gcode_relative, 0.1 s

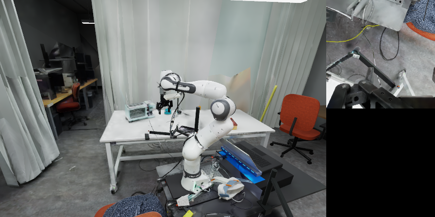R -101 325 463, -3 0 -100, -95 -31 3, 88. Camera -458 -783 926, 28 90 -34, 95 -30 0

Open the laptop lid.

G91 G1 X14.1 Y-0.4 Z4.5 A-0.1 B0.0 C-2.4 S88.0
